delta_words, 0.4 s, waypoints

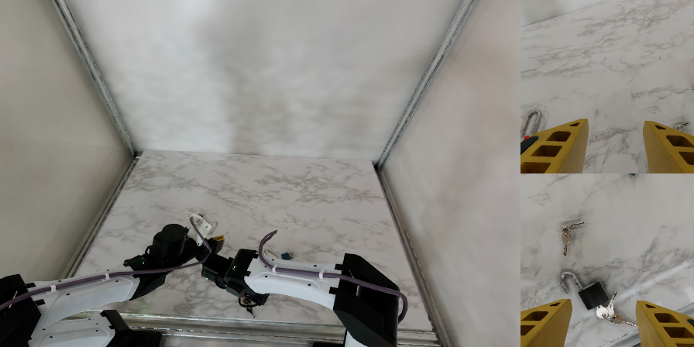R 3 751 247, 15 94 30, 84 4 -53, 51. L -121 697 378, 57 44 69, 77 0 -64, 41. Camera 825, 2 74 67, 100 -2 0

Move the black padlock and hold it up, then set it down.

R left 18 down 15 near 16 ccw 7 tipleft 2 open 1 L down 1 near 2 tipaway 0 open 1
